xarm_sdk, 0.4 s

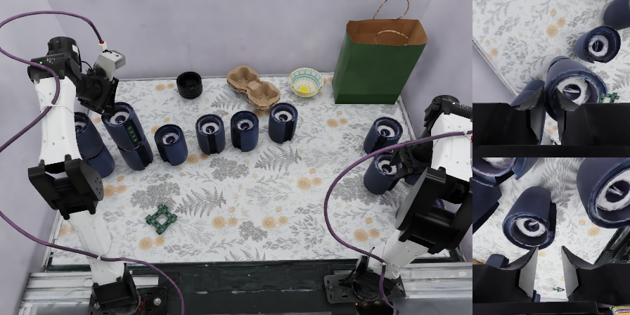R 266 -428 145, 7 -9 -99, -100 1 -7, 35. L 466 339 235, 47 -29 -84, -56 -82 -3, 17. Camera -178 11 952, 54 -1 -84, -6 -100 -3
right.set_servo_cartesian([265.6, -428.3, 144.7, -176.1, -5.2, -90.8])
right.set_gripper_position(324)
left.set_servo_cartesian([466.1, 339.3, 234.8, -177.9, -33.3, -35.6])
left.set_gripper_position(156)

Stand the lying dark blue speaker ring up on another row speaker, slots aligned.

right.set_servo_cartesian([267.2, -427.8, 113.3, -181.8, -2.2, -90.9])
right.set_gripper_position(321)
left.set_servo_cartesian([470.3, 340.1, 221.4, -179.2, -32.3, -34.9])
left.set_gripper_position(0)
